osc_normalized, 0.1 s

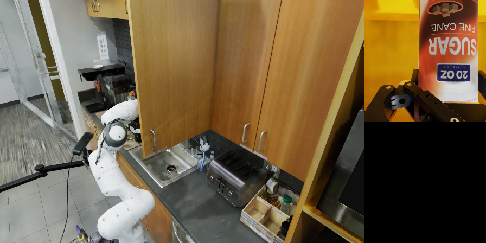R 693 392 639, 93 -2 -35, 3 100 1, 76. Camera -208 -630 1096, 55 69 -46, 78 -62 0

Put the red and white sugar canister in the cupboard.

[0.000, 0.000, 0.000, 0.000, 0.000, 0.000, 0.18]
